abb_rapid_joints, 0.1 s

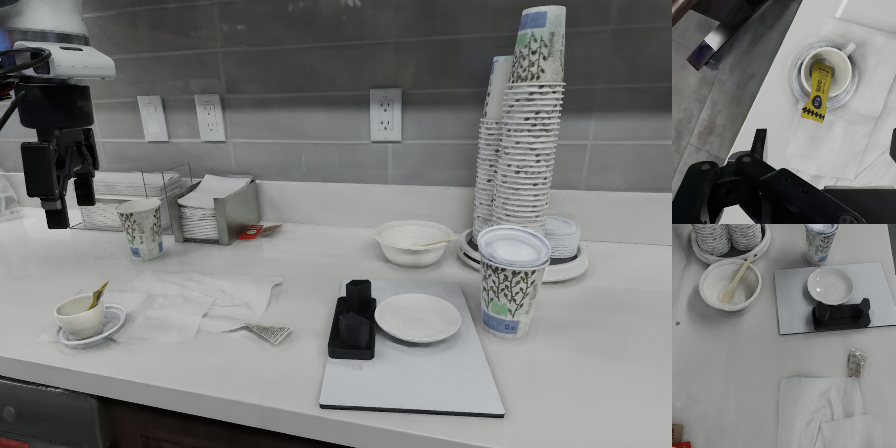R joints -6 -35 4 -154 6 116 37, 337 3 192, -6 6 -100, 66 75 0, 88. Camera 138 -580 353, 74 58 -34, 60 -80 -4
MoveAbsJ [-6.2,-34.8,4.4,-153.6,6.1,116.0,37.2], vmax, fine, tool0;
g_MoveTo 88.0;

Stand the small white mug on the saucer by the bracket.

MoveAbsJ [-6.5,-37.4,9.6,-159.3,9.0,122.0,49.5], vmax, fine, tool0;
